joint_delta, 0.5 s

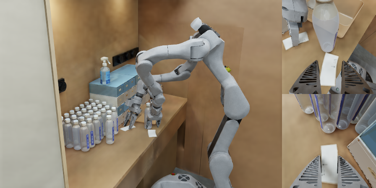R joints -43 -31 -26 -95 -3 -53 39, 489 -146 19, 31 35 -88, 74 -67 -1, 52. L joints -36 10 147 -111 -98 1 30, 298 -95 53, 16 -44 -88, -94 -34 0, 75. Camera 124 1776 991, 13 -93 -34, -99 -14 0

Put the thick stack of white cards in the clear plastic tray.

R497493504479501485504495 L500500500500500500500501
